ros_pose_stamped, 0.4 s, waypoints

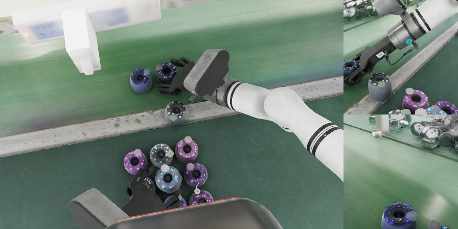R 444 -43 24, 59 56 -59, 69 -72 1, 64. L 184 15 94, 51 -62 -60, -78 -63 -1, 64. Camera 118 8 783, 28 -5 -96, -18 -98 0
right_pose: {position: {x: 0.4440, y: -0.0427, z: 0.0241}, orientation: {x: -0.827, y: -0.332, z: -0.423, w: 0.166}}
right_gripper: {position: 0.0642}
left_pose: {position: {x: 0.1836, y: 0.0146, z: 0.0943}, orientation: {x: 0.807, y: -0.385, z: 0.406, w: 0.189}}
left_gripper: {position: 0.0642}

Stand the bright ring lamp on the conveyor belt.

right_pose: {position: {x: 0.4292, y: -0.0521, z: 0.0546}, orientation: {x: -0.826, y: -0.336, z: -0.420, w: 0.167}}
right_gripper: {position: 0.0656}
left_pose: {position: {x: 0.1905, y: 0.0059, z: 0.0763}, orientation: {x: 0.805, y: -0.387, z: 0.409, w: 0.190}}
left_gripper: {position: 0.0559}
